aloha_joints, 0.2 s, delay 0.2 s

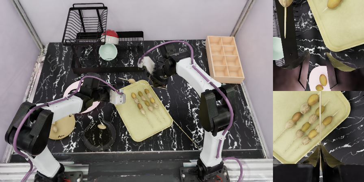R joints 17 110 91 -49 -27 -50, 391 -123 133, 18 53 -83, 95 -30 2, 1. L joints -26 99 53 5 19 73, 396 88 91, 50 -61 -62, -75 5 -66, 31. Camera -151 -25 956, 53 -1 -85, -4 -100 -1
[-0.459, 1.731, 0.919, 0.093, 0.337, 1.267, 0.36, 0.304, 1.923, 1.592, -0.862, -0.466, -0.871, 0.02]

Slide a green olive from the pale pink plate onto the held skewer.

[-0.129, 1.888, 1.258, -0.437, 0.542, 1.128, 0.36, 0.288, 1.897, 1.542, -0.847, -0.489, -0.879, 0.00]
